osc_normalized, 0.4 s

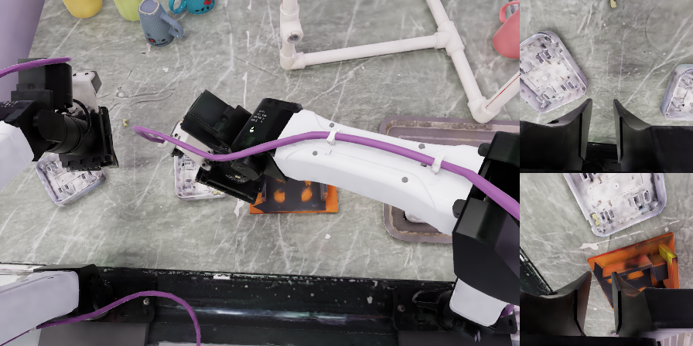R 198 54 79, 10 32 -94, 95 -30 0, 30. L 242 313 71, 33 3 -94, 16 -99 3, 30. Camera -2 7 706, 34 3 -94, 3 -100 -2

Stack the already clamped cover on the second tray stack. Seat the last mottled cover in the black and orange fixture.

[-0.008, 0.315, -0.153, 0.006, 0.001, 0.356, 0.29, 0.059, 0.162, -0.077, 0.011, -0.007, 0.426, 0.29]
